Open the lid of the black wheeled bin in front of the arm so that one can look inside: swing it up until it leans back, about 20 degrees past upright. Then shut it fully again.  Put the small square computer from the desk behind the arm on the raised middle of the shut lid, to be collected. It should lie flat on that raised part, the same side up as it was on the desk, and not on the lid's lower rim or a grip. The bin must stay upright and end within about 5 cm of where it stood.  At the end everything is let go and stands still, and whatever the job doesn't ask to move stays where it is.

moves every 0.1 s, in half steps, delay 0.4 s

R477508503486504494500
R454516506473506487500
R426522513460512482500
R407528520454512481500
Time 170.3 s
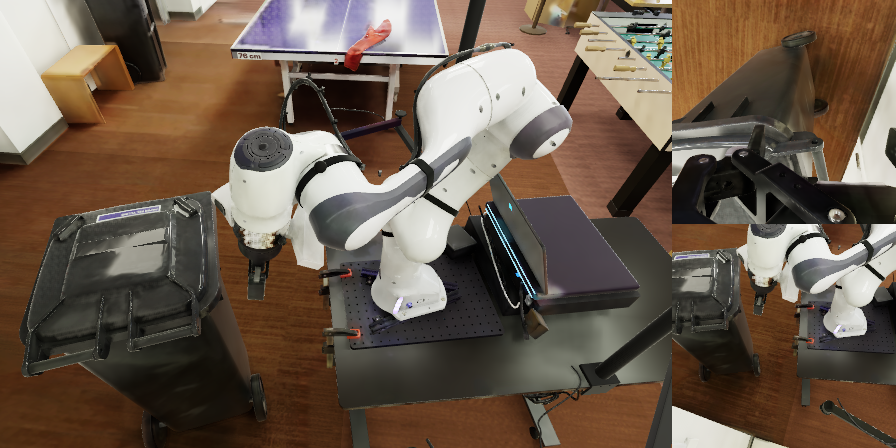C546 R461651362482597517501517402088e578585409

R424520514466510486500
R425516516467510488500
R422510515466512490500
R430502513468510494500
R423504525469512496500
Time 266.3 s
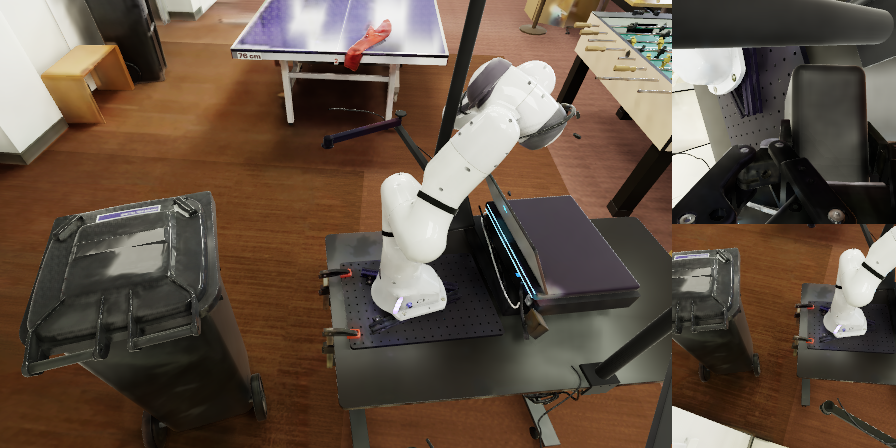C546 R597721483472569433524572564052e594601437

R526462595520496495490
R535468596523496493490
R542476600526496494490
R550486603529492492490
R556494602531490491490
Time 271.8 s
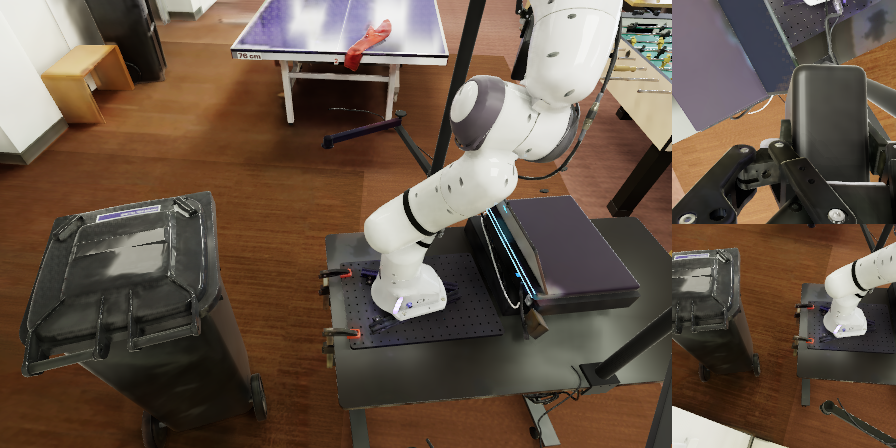C546 R606579465497600495407499538052e574586394

R453472448509480487490
R451472451510478488490
R446474460510476488490
R441474467511472490490
R436476472512470492490
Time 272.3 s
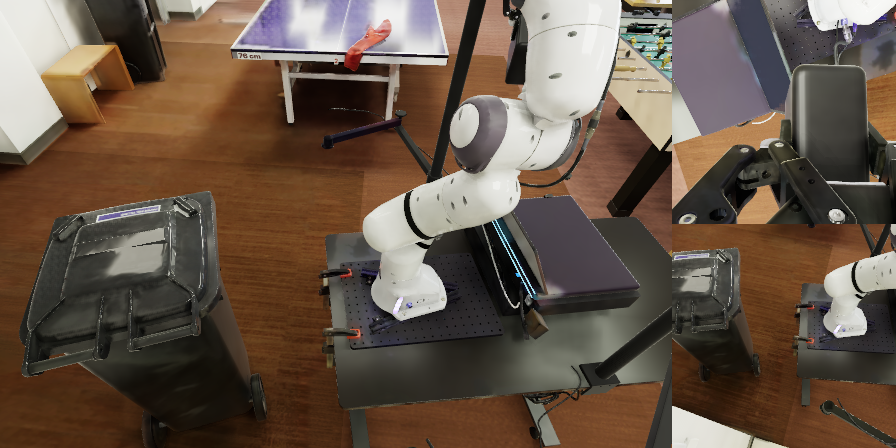C546 R594574451505600493404507527052e572587387

R429476480512468494490
R427478485512466496490
R434480493513468498490
R453484499512474501490
R462486506513478503490
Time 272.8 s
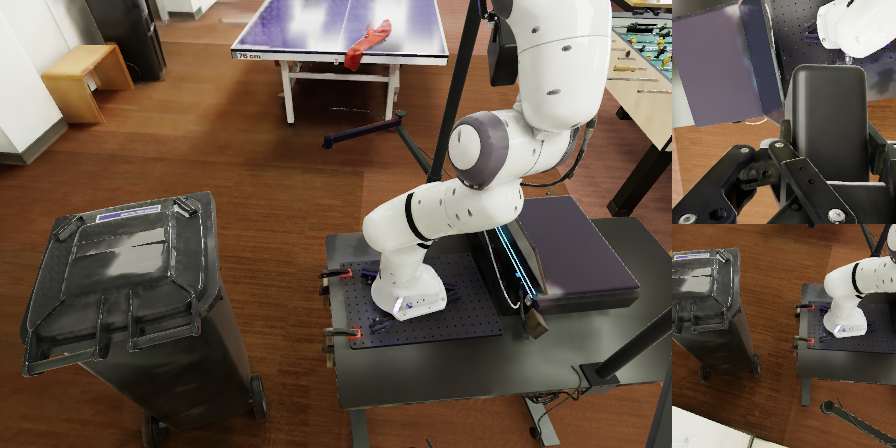C546 R580570441514599493402515511052e570588382

R471488508512480505490
R473488509512482505490
R475488508512484505490
R479488508512486505490
R482488509512488505490
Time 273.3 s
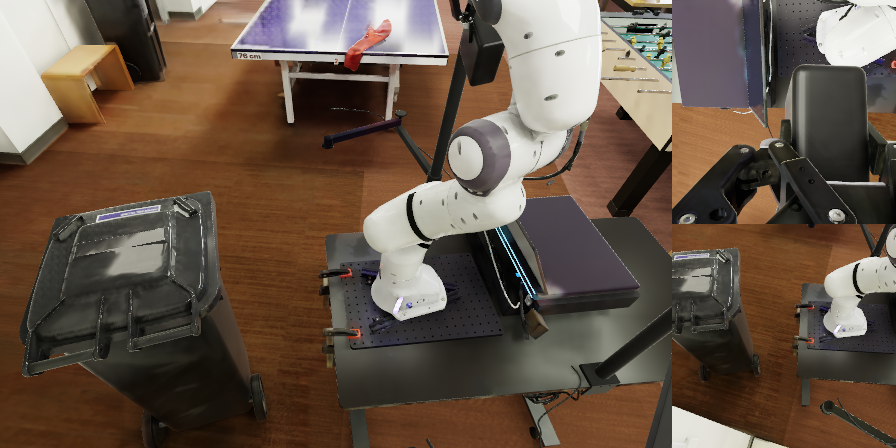C546 R568568438519598495402518494052e569588382

R485488510512490505490
R486486512512490505490
R486486512512490505490
R488486513512492505490
R493488513512494505490
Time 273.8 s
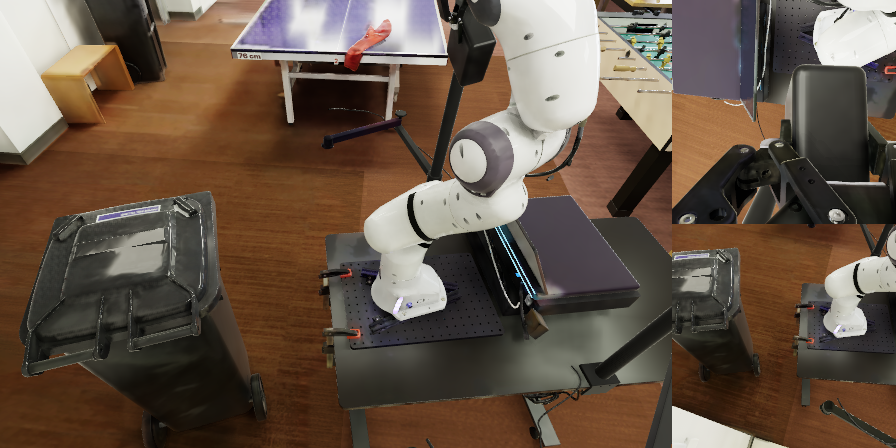C546 R563568437520598497403519486052e569588382

R498488514510496506490
R501488515511498508490
R503488514511498508490
R503488514511498508490
R503488514511498508490
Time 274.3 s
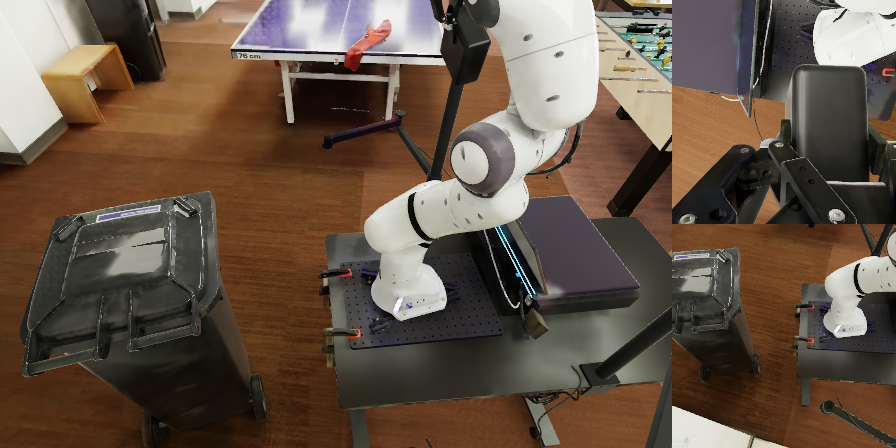C546 R560568437520598498404520482052e570588382

R503488514510500506490
R504490512507500505490
R499494507505502502490
R498496505
R497498504
hold
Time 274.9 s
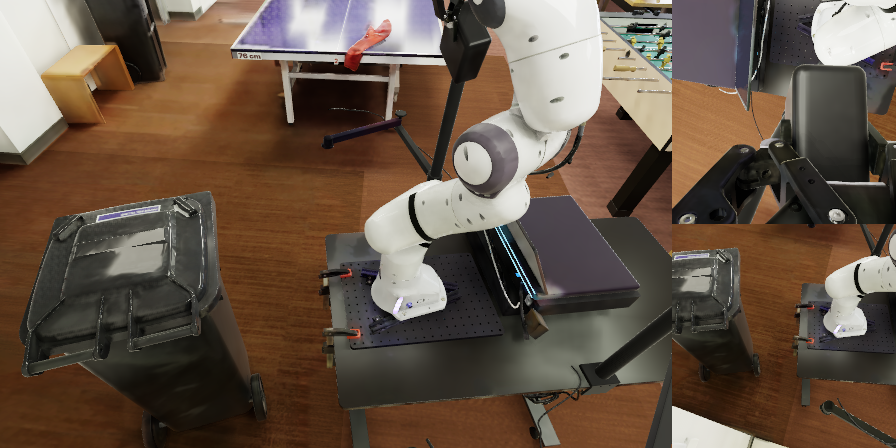C546 R560567438518598501404518481052e571588382

hold
hold
R469498500499488498490
R438496502500474496490
R431496501500472496490
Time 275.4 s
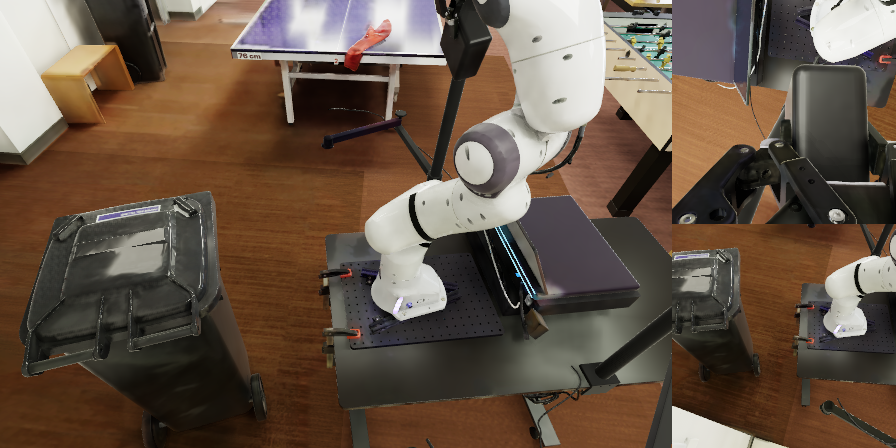C546 R561566439517598503403517481052e571588382

R419498503500466496490
R413500506500462496490
R429500507500468496490
R427502510500464496490
R423504512500460496490
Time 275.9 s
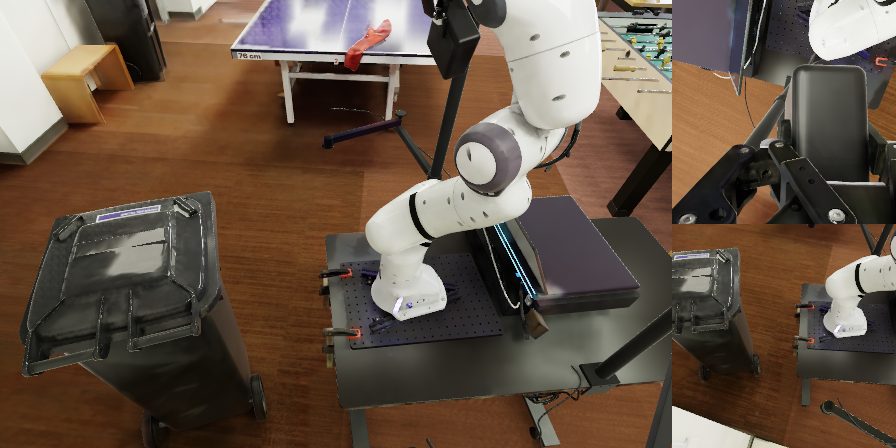C546 R553566439519598506406519472052e571587384

R438506511500466496490
R433508514502462495490
R429512518501458493490
R445512515502466495490
R440516519501462493490
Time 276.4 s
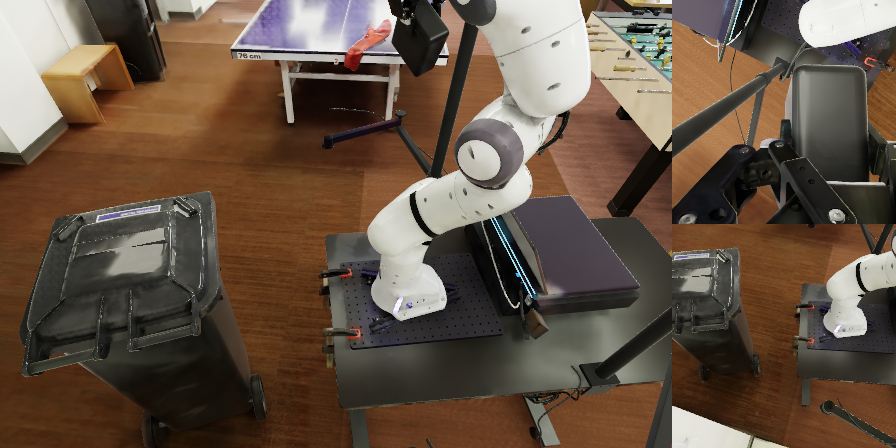C546 R540565440519597511413522455052e569586387

R436518524503458492490
R428522530504450491490
R423524534506448490490
R428528539510448488490
R435530544514448488490
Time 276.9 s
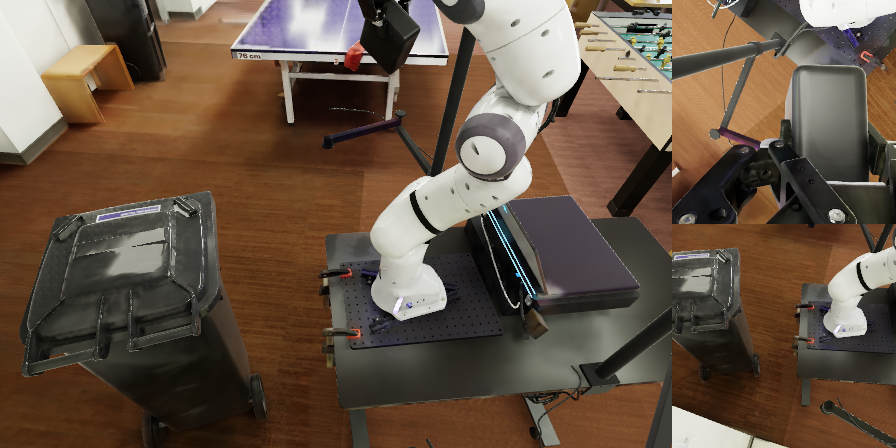C546 R525566444519596518427526437052e568584392

R443532551516448487490
R450534552519450488490
R456538556520450487490
R462542557523450488490
R467546559524450490490
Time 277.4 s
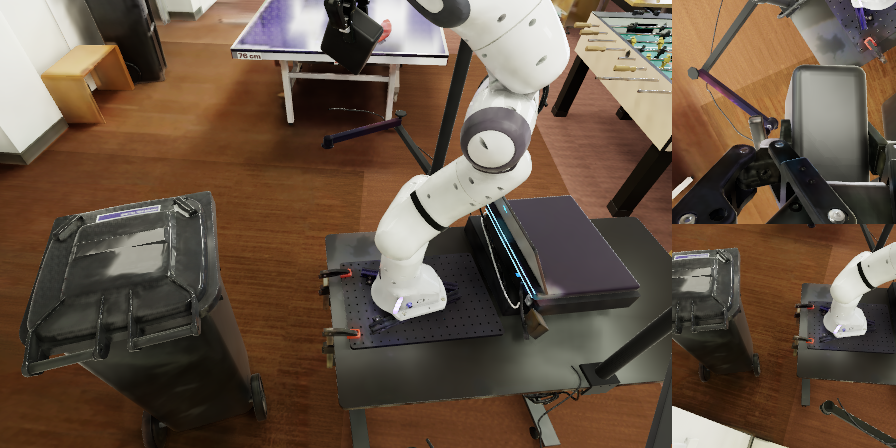C546 R509569449516595526448531420052e569583396

R473550561525450492490
R477552561528450493490
R479554560529450494490
R479558560529450496490
R478560558530450498490
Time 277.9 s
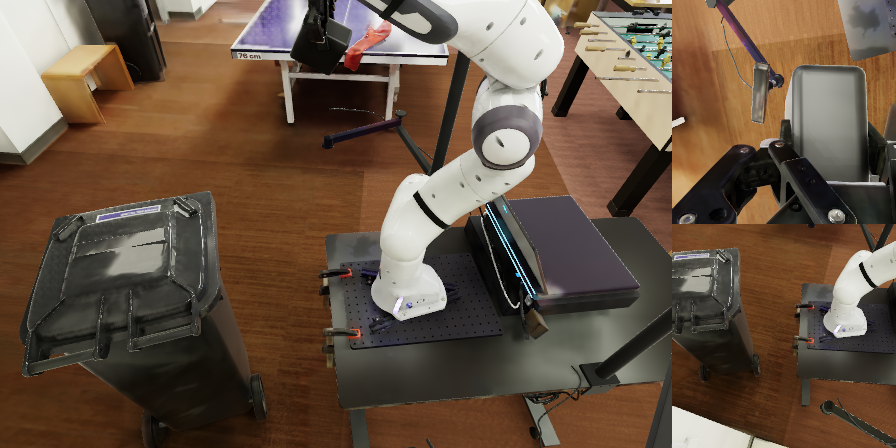C546 R493575457510590542478543413052e573584400

R477564556531452500490
R477566552531452500490
R475570548532450502490
R471570544533450503490
R465572538532450506490
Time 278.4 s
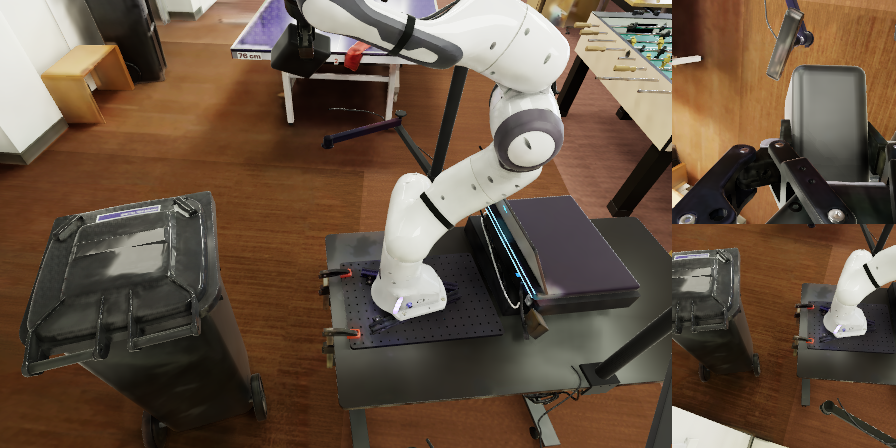C546 R482584466496583556503556417052e583589404

R462574531532450506490
R457576522531450509490
R453576513530452510490
R468560507522462507490
R465556498520464508490
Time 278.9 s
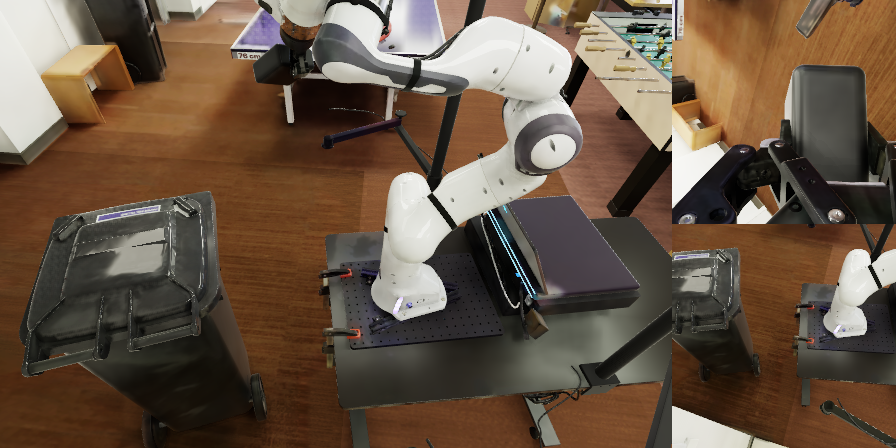C546 R473594472479573564521568429052e594595409

R458550492520464508490
R455546491520464508490
R449550483517466507490
R445550476515468508490
R442548469513468509490e505512540
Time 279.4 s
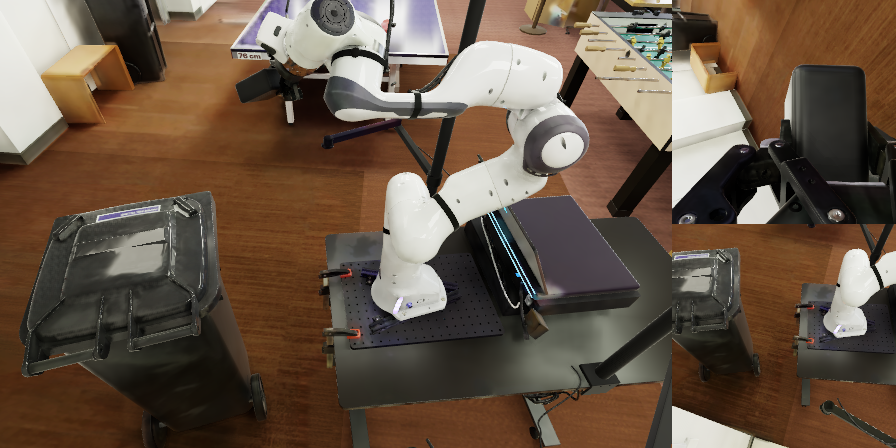C546 R460607474457562565532578446052e602602416

R437546465511472508490e495502538
R434544459508474507490
R431540457508476507490
R428536456507478505490
R428536456507480505490
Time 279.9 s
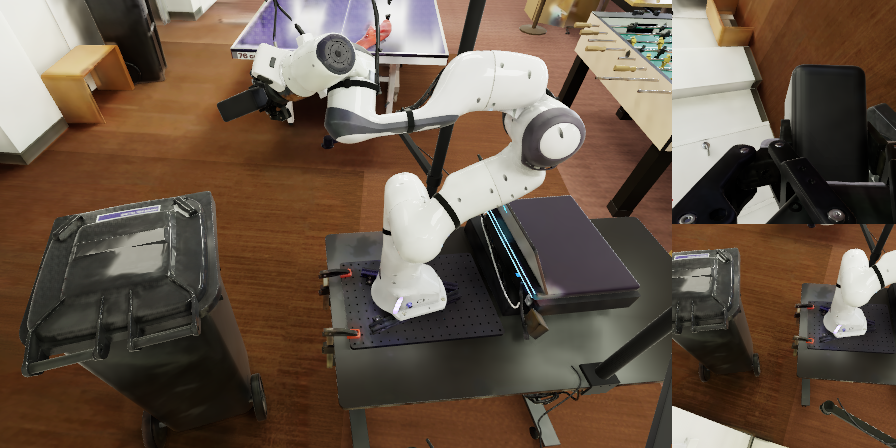C546 R448617470442555560538583460052e602603422

R428534456504480504490
R428534456504482504490e445460519
R428530456504484503490
R426526457504484503490
R425518458503484505490
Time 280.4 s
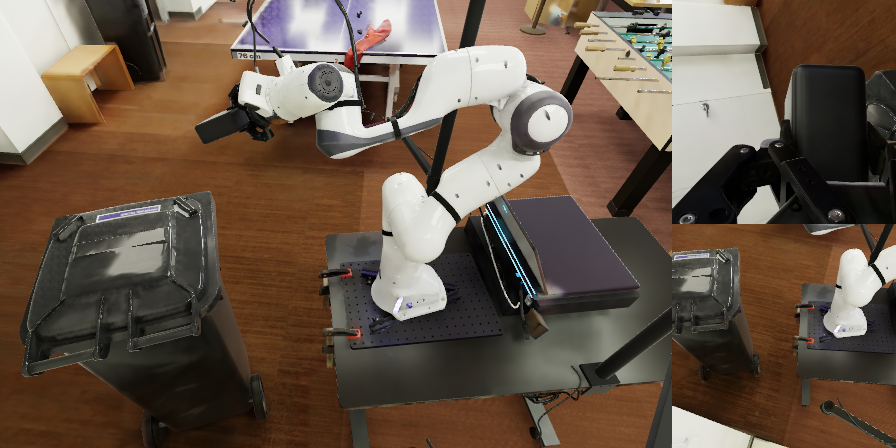C546 R435625460433552552541585468052e595598427

R421514459503486505490
R422514461503488505490
R422516461503488505490
R420516462503488505490
R420516462502488504490
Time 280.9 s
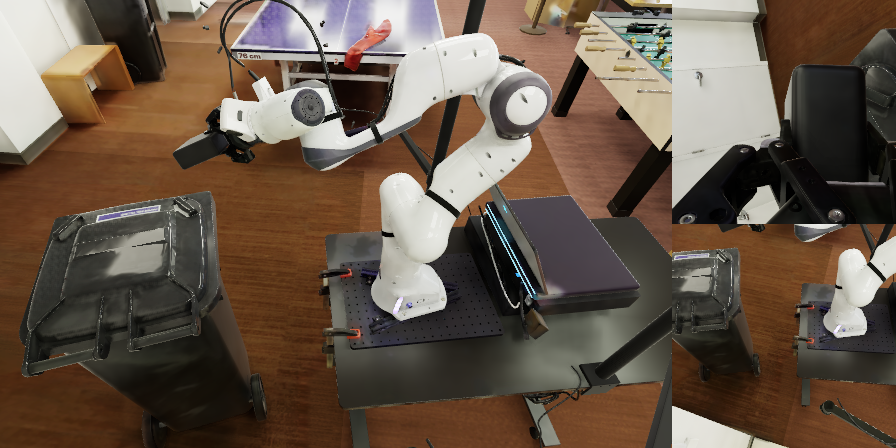C546 R421634449427552545544586473052e583590429

R420516462504490503490e411472496
R421514464503490505490e410476494
R421514464503492505490
R420516466503492505490
R421516468504492507490
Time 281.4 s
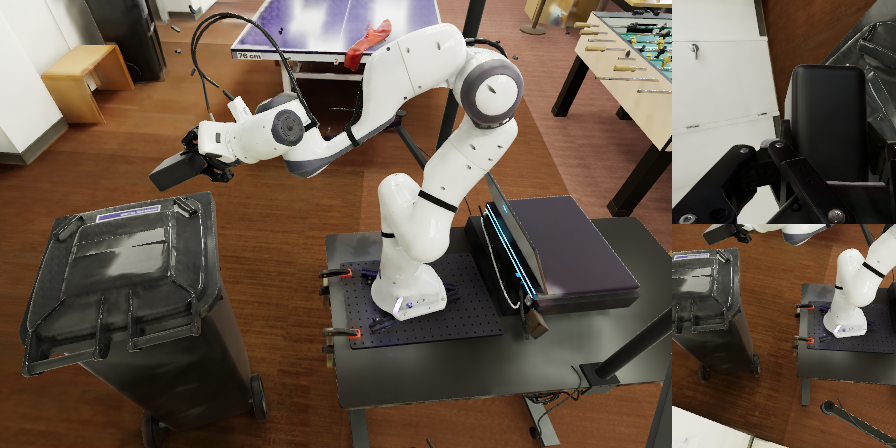C546 R408641437423552538546586477052e567583427

R419516469504492507490
R420520471502494508490
R420520475503494510490
R420522475503494510490
R423526481504494512490
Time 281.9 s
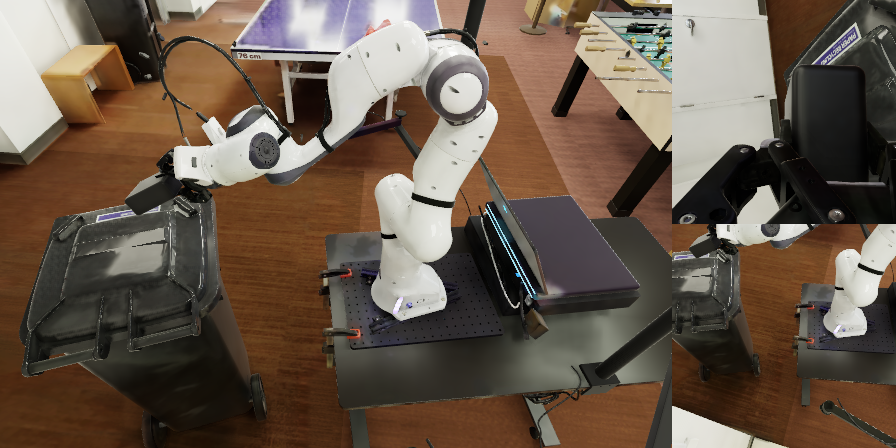C546 R395649426420551533547586481052e550579423

R423528485505496513490
R425530489504496516490
R428538499505498520490
R435544508506500524490
R439542517506502526490
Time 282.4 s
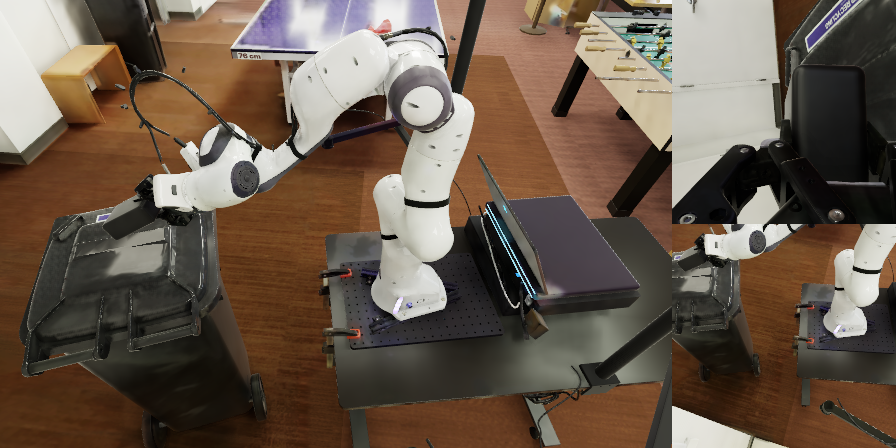C546 R382658416417548528546588485052e533579416

R452520524507506523490
R464510530507506523490
R472498537506506526490
R479492542506506526490
R485488546506506524490
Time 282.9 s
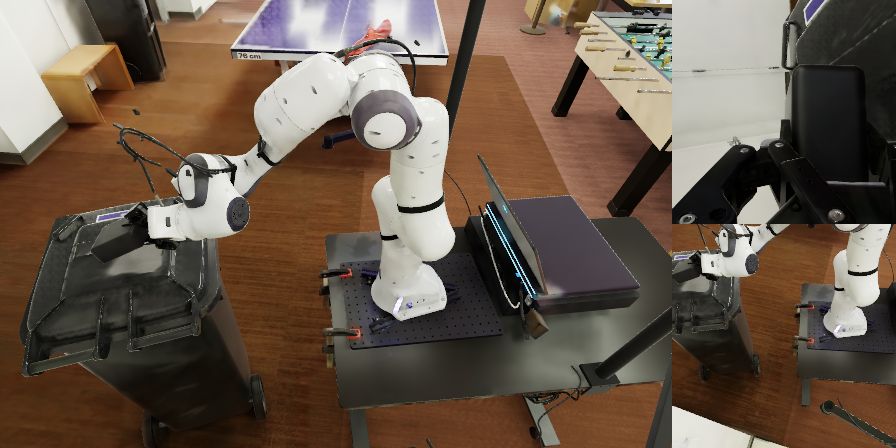C546 R372673410413541525540591489052e517582408

R490484543506506521490
R494478541505506520490
R497476542505506520490
R498474541505506518490
R500478545505506518490
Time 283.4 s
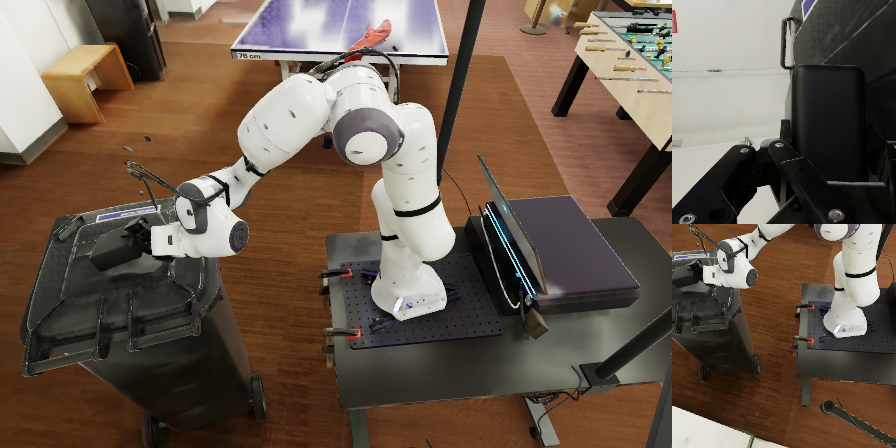C546 R367682410410534526533594491052e509586403

R502480544505506518490
R507480544505506515490
R508478543504506512490
R510476542503506510490
R513476543503506510490e518490504
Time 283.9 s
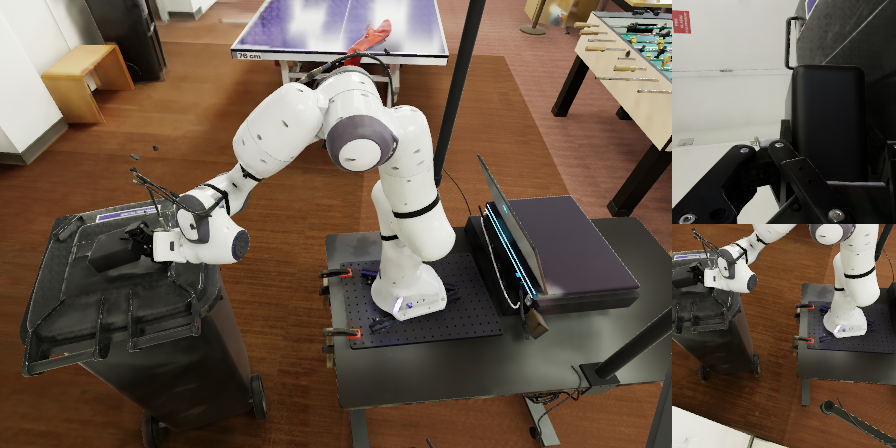C546 R365684410408529527528596492052e506587402

R513474543503506510490
R512474541505506509490
R511474539504506507490
R510474529503504505490
R509476513
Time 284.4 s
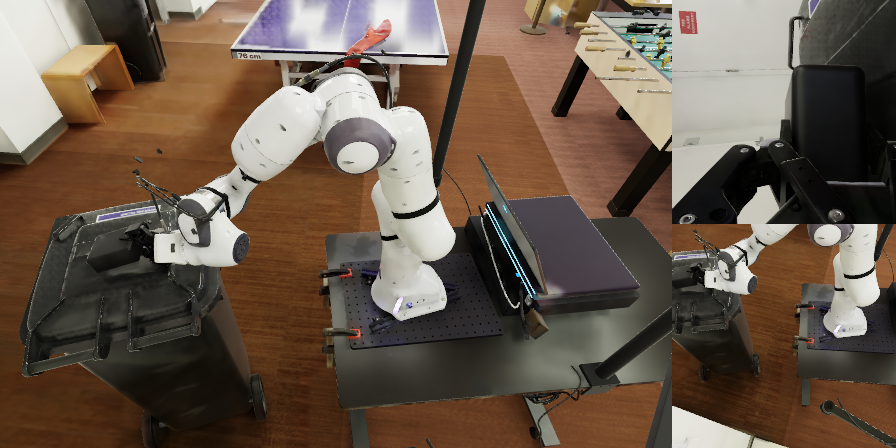C546 R364684410407527527525596492052e505588401

R507478501
R505484493
R505490493
R503498496
hold
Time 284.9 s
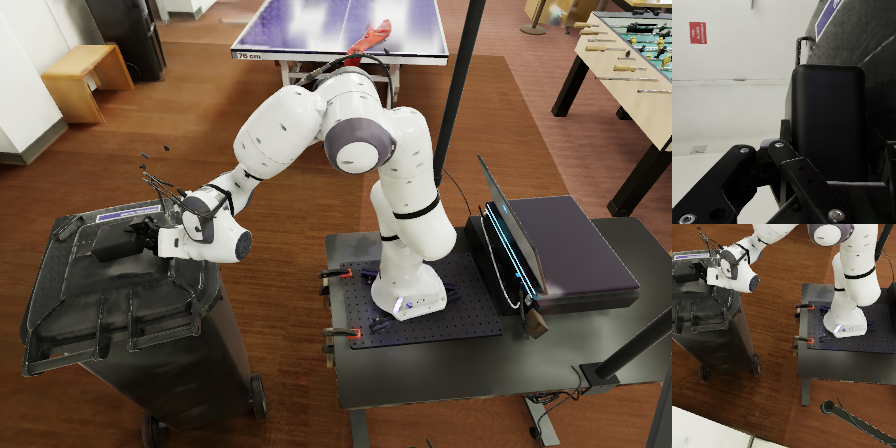C546 R365683417408523530522597494052e506588401

R497504504
R497504504
R496502502
R496502502
R496502500
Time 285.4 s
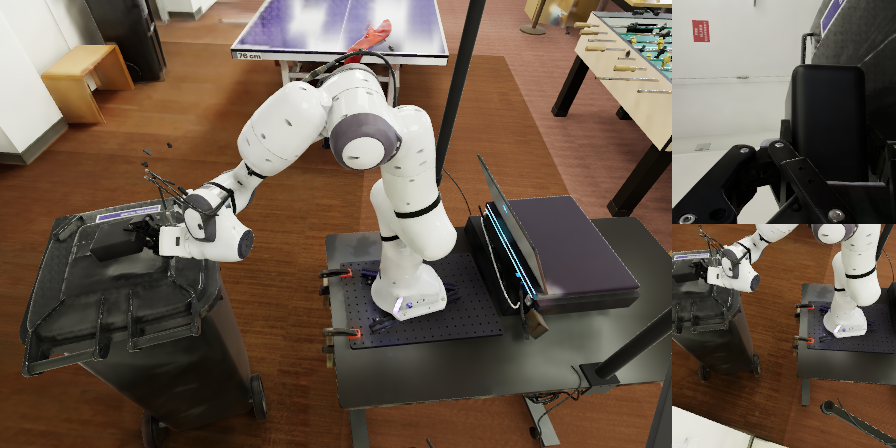C546 R366681415407523529522597493052e508586402

R497506499501500502490
R500508496502500504490
R500518496
R501526493
R499530494
R496530493
R496526493
R496520493
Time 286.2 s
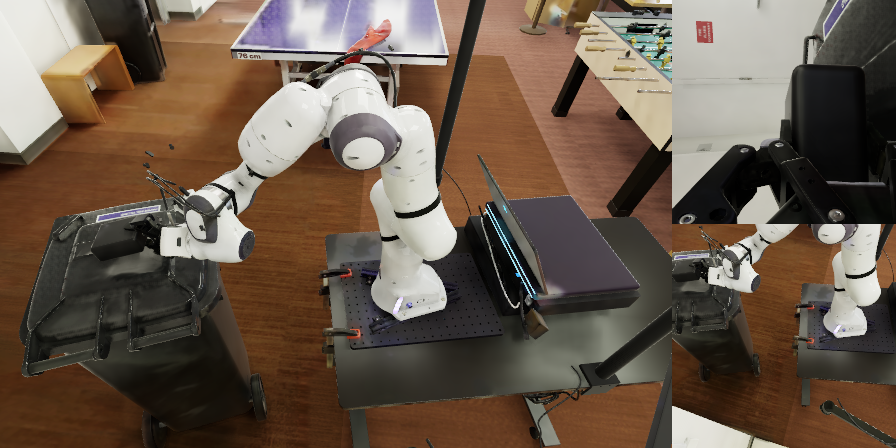C546 R366681416407521530521598494052e508586402

R496516493
R495512494
R491506496494500496514
R487504496491500491509
R483502497489500483517
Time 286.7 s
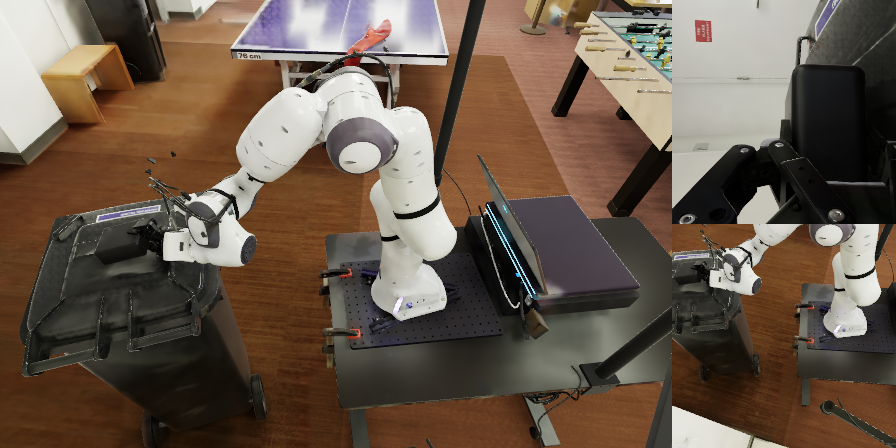C546 R367684416407521530521598496052e506587401

R480508501487500475512
R482516505486502469515
R480524505487502466510
R483532506487502466514
R482542505488502463508
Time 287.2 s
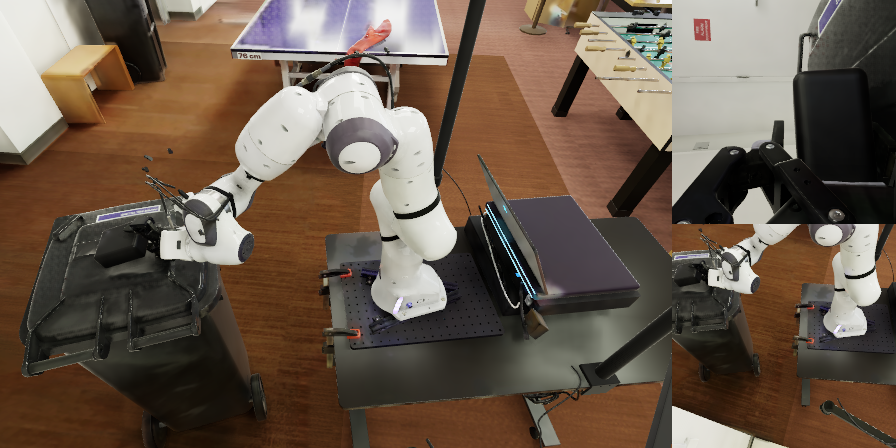C546 R365683415407523529522597494064e506587401

R486548503491502469506
R486552498490500471504
R486552498492500475500
R486552498492500479500
R488550495494500483500
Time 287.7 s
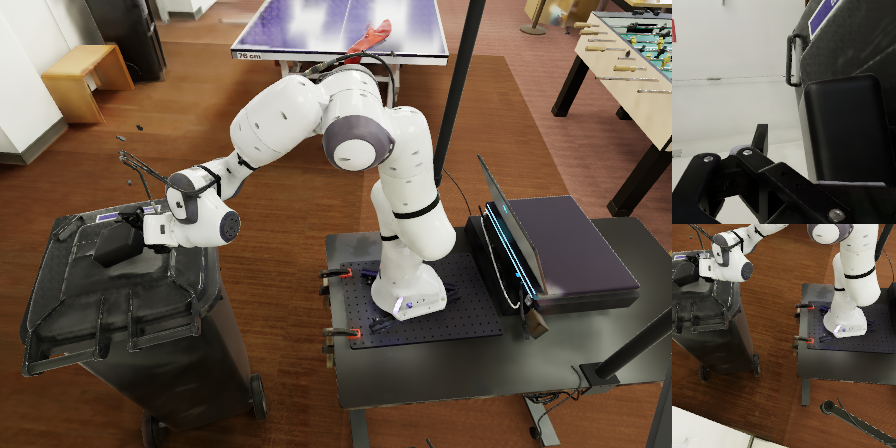C546 R362680417411537528535593489084e506587403

R490546494494500488500
R490544494495500489500
R490542494495500489500
R490542494495500489500
R490538494495500489500
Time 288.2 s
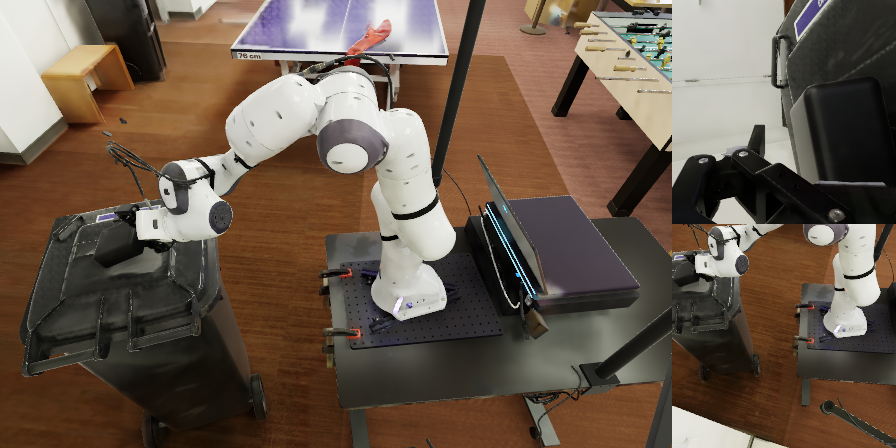C546 R362681418414544528542590488088e504589403

R490530494496500493500
R493522495
R494514496
R496506497
hold
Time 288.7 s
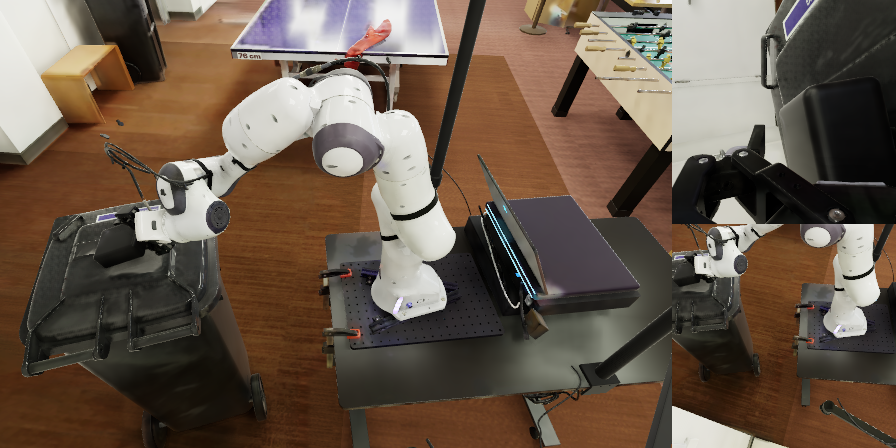C546 R361684418416546527544589486088e502590402

hold
R503504501
R507506496499500498500
R514508493500500496500
R521508489499500494500
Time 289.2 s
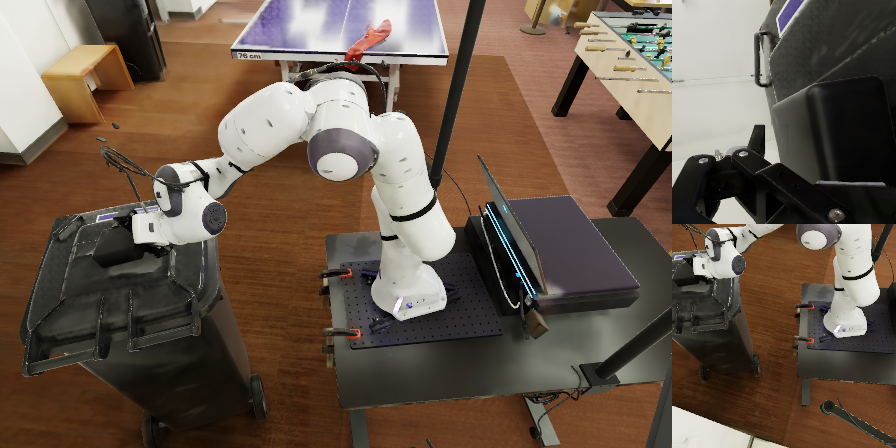C546 R360686417417548527546588486088e500591401

R531510486498500492500
R542508485496500493500
R554508482497498495500
R565508478497498495500
R577506475
R591496472
R602486471
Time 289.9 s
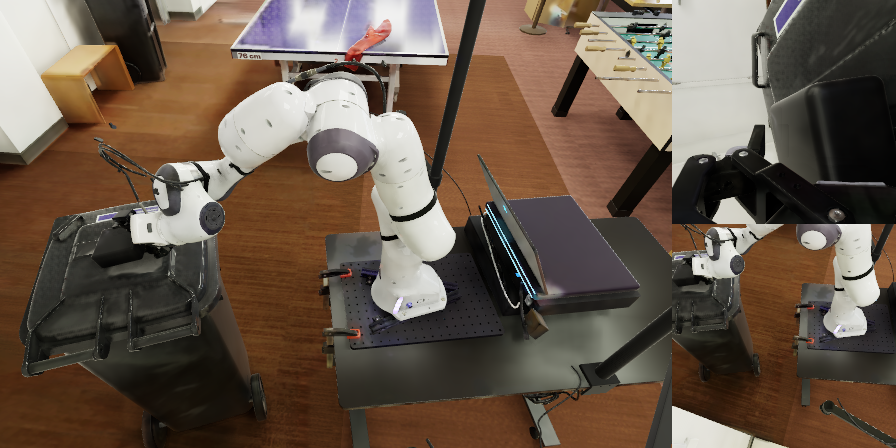C546 R360686417417549527547587485088e500591401

R619464469
R631440467
R641416464
R623436473
R632440478
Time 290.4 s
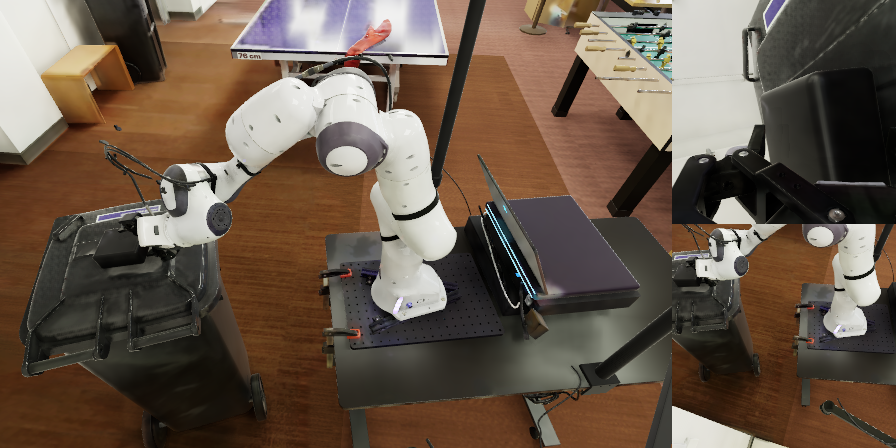C546 R365687414418551526549586485088e504589402

R611476489
R589498491
R570516492
R555526490
R546528490
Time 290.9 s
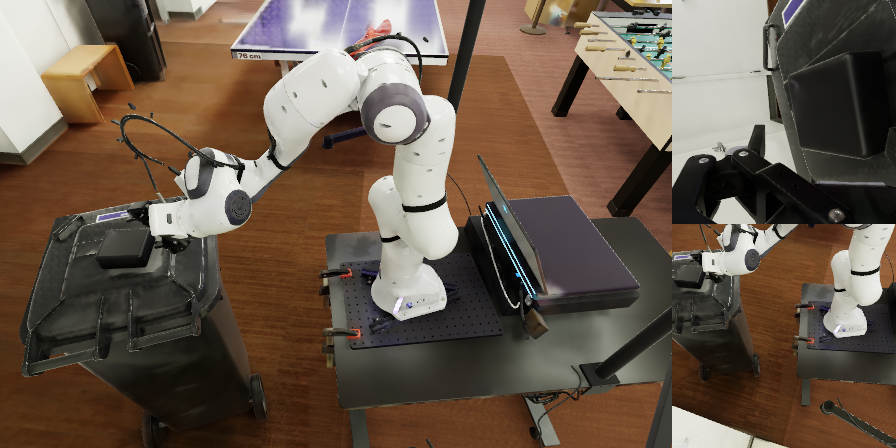C546 R379671409417550526547587484088e523581411

R543528487
R539524489
R532520493
R522512500
R510506502
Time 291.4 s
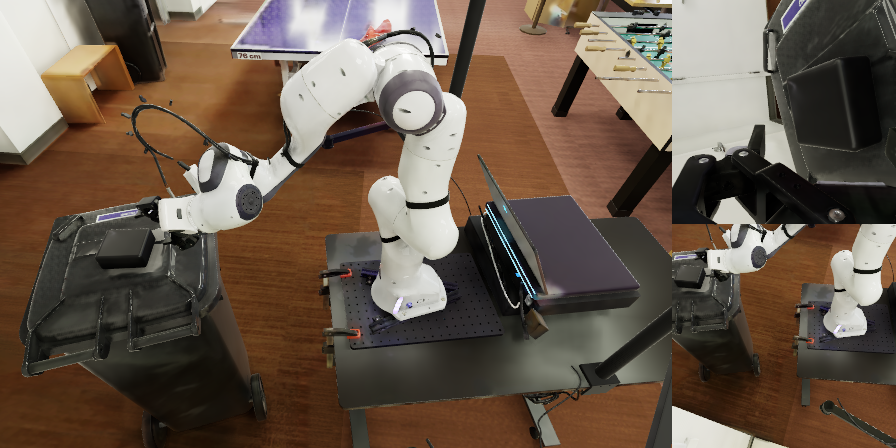C546 R384669409417550526548587484088e530579416

hold
R496500502
R495500503
R495502503
R495502503
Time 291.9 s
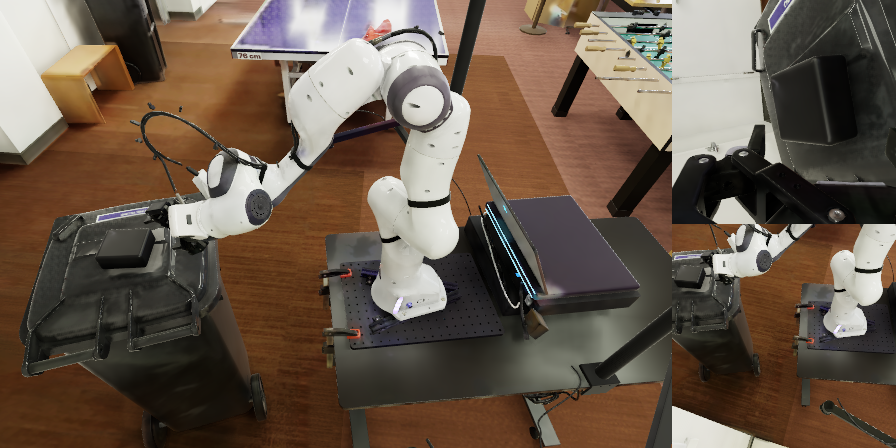C546 R389671407418552526549586485088e532579417

R495502503
R495502503
R495502503
R494502501
R494502501
R494502501
R494500501
R495500498
R495500498
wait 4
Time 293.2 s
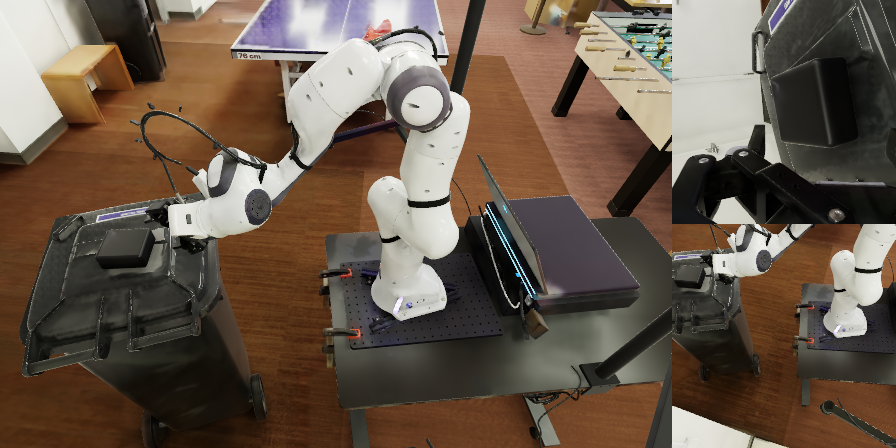C546 R389671408418551526549586485088e532579417

hold
hold
hold
hold
hold
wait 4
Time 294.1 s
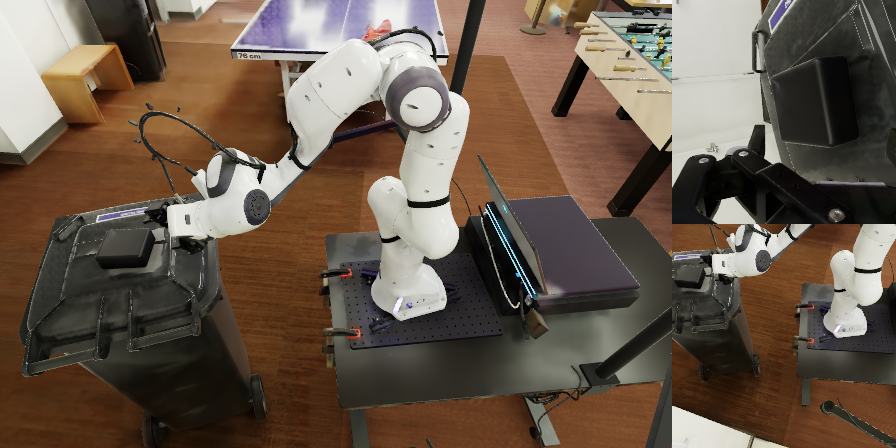C546 R389672408418552526549586485088e532579417

hold
hold
hold
hold
hold
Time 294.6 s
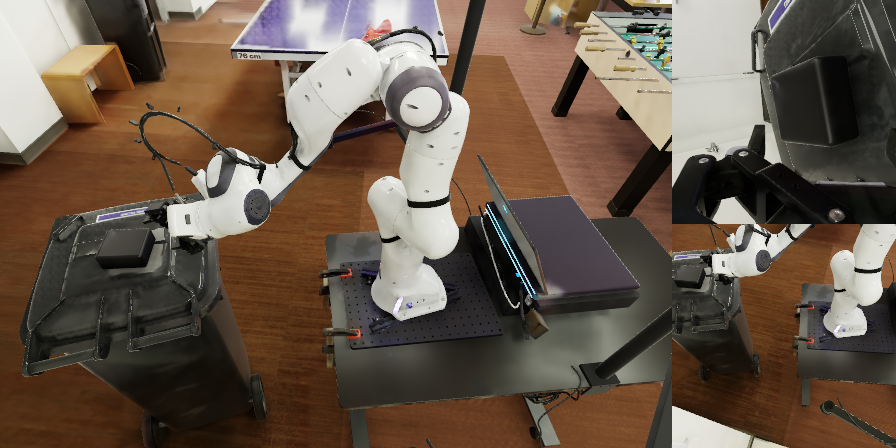C546 R389672407418552526549586484088e532579417

done
